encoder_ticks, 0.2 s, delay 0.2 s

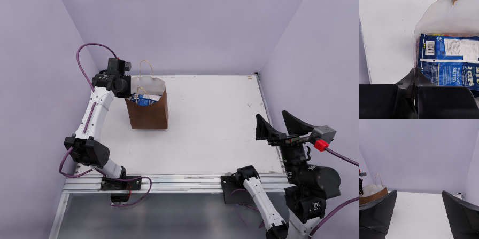R joints 13 18 69 -30 2 6, 115 -280 499, 92 17 36, 22 -97 -10, 89. L joints -9 91 98 -62 -7 -5, 373 266 268, 59 3 -81, -1 -100 -5, 3. Camera -163 14 969, 49 -1 -87, -1 -100 1
2191,2252,2838,1708,2070,2112,89,1948,3082,3168,1345,1971,1991,3

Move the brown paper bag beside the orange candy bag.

2191,2252,2838,1708,2070,2112,89,1775,3053,3149,1342,1826,1776,0
